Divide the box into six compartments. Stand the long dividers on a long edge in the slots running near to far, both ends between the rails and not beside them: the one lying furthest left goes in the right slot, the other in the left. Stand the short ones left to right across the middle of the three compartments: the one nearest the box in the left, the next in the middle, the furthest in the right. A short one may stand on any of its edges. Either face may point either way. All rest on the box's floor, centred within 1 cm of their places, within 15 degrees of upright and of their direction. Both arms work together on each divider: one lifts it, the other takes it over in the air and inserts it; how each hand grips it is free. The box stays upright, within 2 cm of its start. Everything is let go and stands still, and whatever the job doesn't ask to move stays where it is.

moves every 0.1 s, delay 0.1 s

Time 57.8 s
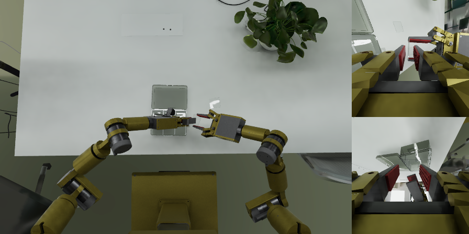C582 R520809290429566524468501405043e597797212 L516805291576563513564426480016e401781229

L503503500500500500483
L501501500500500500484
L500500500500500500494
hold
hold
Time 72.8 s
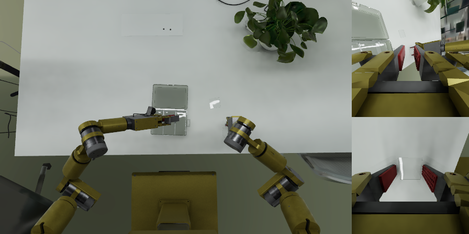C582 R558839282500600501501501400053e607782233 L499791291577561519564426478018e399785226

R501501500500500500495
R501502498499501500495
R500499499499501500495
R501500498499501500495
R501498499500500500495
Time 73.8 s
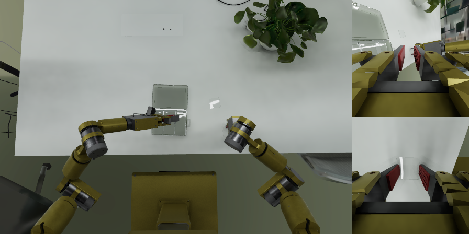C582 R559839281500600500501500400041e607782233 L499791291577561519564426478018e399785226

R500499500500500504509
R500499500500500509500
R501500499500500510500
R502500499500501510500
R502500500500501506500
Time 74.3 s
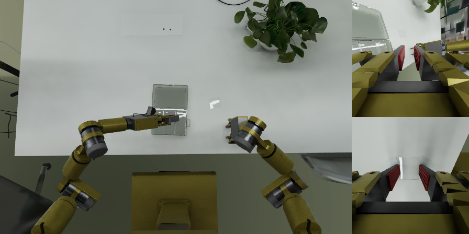C582 R558838281488599501501501400041e611784230 L499791291577561519564426478018e399785226

hold
hold
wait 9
R500492500
R500485500
R491475504501502505500
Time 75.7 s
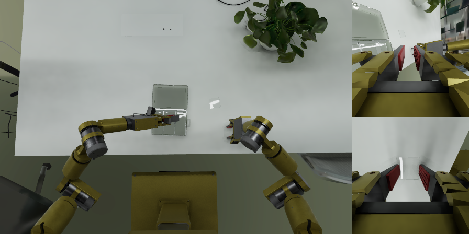C582 R559837281485599500501500400041e613784228 L499791291577561519564426478018e398785226

R481467508502504509500 Le489495505
R465467514503508517500 Le486494506
R453471518505511524500 L498501501
R450473518505512526500 L505505501
R450472518504512526500e474521476 L511509500499500501500
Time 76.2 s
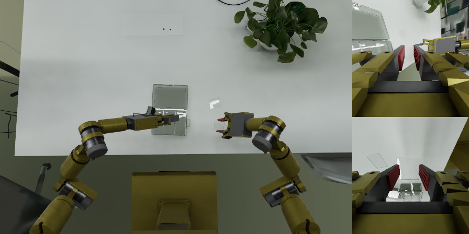C582 R543821288458590510486504401041e610786227 L499792292577561519564426479018e396784227

R455474516503511524500e472520476 L521518502
R458477515503510522500 L531524505e506497504
R470484510503507515500 L525520503e500496505
R482491505502504510500 L514514502
R491496503500502505500 L506507502
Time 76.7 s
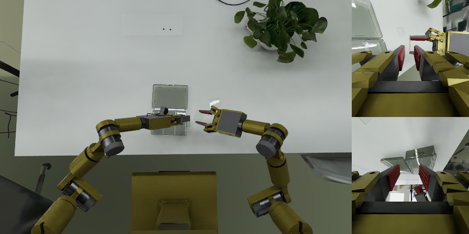C582 R523810295431568524469502405041e599795216 L510801293576562518565427479018e400784227

R498500500 L501502500
Re504499501
hold
hold
hold
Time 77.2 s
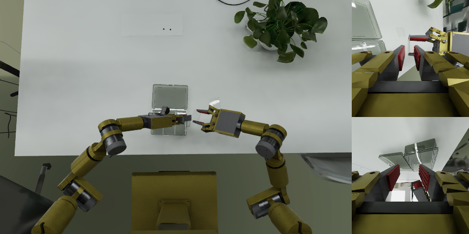C582 R520809295429566524468501405041e599795215 L511802293576562518565426479018e401784227

hold
hold
hold
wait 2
L502502500
L504503501
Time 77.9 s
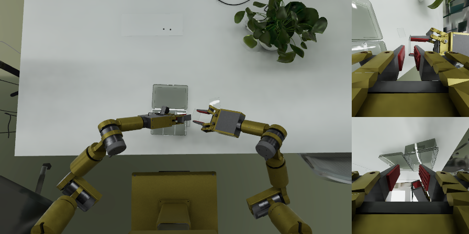C582 R520809295429566525468500405041e599795215 L511802294576562519565427479018e400783227

L507506501
L510508501500501500500e497494506
L511508501500501500496e496493508
L509509503
L508507502500500500495
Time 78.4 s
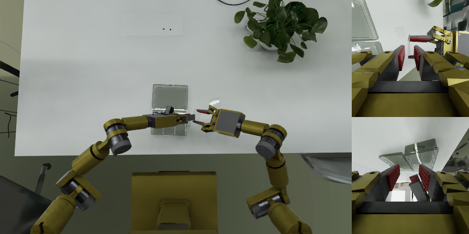C582 R520809295429566525468500405041e599795215 L515805294577562518564427479017e400782229

L506504501
L503502500500500500485e495496505
L501500500500500500485e494496505
L498501501500500501494
hold
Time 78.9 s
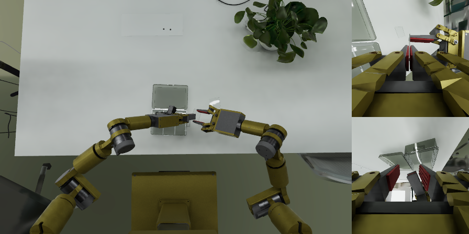C582 R520809295429566525468500405041e599795215 L517807295576562518565427479001e400781230

hold
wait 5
R500500500500500500514
R500500500500500500511
R500500500500500500508
hold
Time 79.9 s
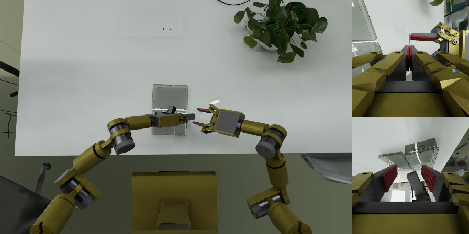C582 R520809295429566525468501405051e599795215 L517807295576562518565427479001e400781230

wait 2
R501499500500500500510
R502498500500500500510
R508492497500500500508 L499499499502504502499
R514487495 L497499498504508504499e493483515
R520492503500496492500 L494498499507516509499e495469526
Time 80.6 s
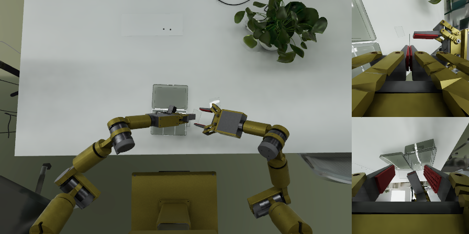C582 R522807294429566524468500405060e600793218 L517807294576563516565428475001e400778232

R525499509499492484500e517471540 L490498499511523513499
R526513522498487473500 L491494500513527514499
R525526533497483464500 L490496499514529516499
R524527537496482462500 L490494499514530517499
R523526536496482462500 L489494498514530517499
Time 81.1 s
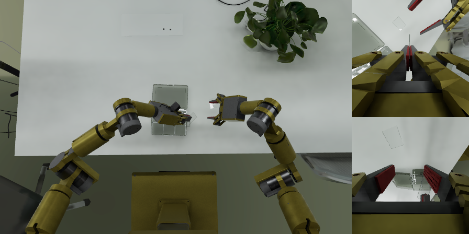C582 R536814304462592508491506401060e602773239 L512806293560580498557456431001e404756246

R518528528497486470500 L490494498514529517499
R512531520498490479500 L490495498514530517499
R506527510499496489500 L490494498514530517499
R500520502 L490495498514530517499e536476493
R500511499 L493506499511523511499e523496493
